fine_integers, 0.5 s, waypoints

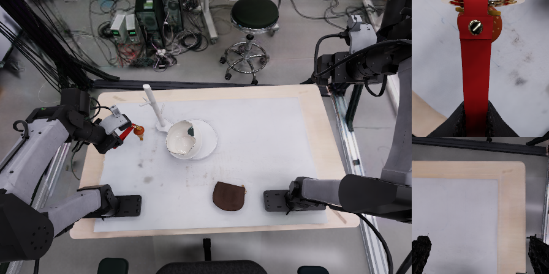R 275 -353 315, 47 1 -88, 0 -100 -1, 94. L 205 283 97, 16 -24 -96, -76 -65 3, 17. Camera -70 -19 737, 40 0 -92, -3 -100 -1
27534,-35320,31526,-30445,-7,-7530,9400,20519,28300,9663,26953,-12341,3762,1652

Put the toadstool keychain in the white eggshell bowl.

27524,-35314,31533,-30442,-10,-7531,9400,24222,29509,5310,26531,-12380,4913,1408
